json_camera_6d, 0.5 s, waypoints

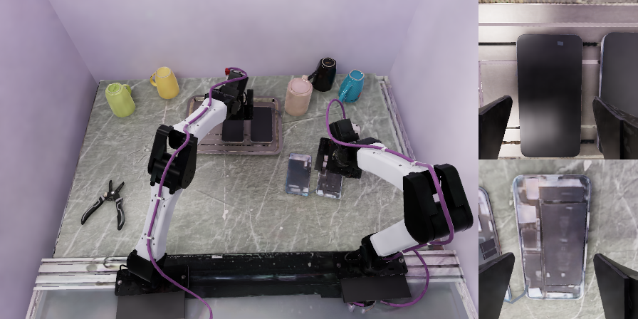R 302 34 1045, 11 6 99, 97 20 -12, 84. L -19 -158 1146, 5 -18 98, 100 1 -5, 85. Camera 965, -2 -51 -86
{"right": {"position": [0.302, 0.034, 1.045], "rotation": [0.205, -0.978, 0.037, 0.972, 0.199, -0.124], "gripper": 0.084}, "left": {"position": [-0.019, -0.158, 1.146], "rotation": [0.003, -0.984, -0.180, 0.999, 0.012, -0.051], "gripper": 0.085}}

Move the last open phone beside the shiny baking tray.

{"right": {"position": [0.300, 0.027, 1.049], "rotation": [0.206, -0.978, 0.019, 0.974, 0.203, -0.100], "gripper": 0.085}, "left": {"position": [-0.039, -0.164, 1.072], "rotation": [-0.083, -0.968, -0.237, 0.962, -0.016, -0.272], "gripper": 0.074}}
